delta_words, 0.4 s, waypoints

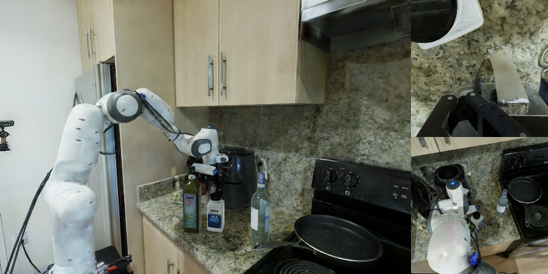R 34 431 1024, 4 100 6, -80 0 60, 70. Camera 562, 0 13 99, 100 1 0

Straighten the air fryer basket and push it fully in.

R right 4 down 19 away 4 cw 1 tipright 1
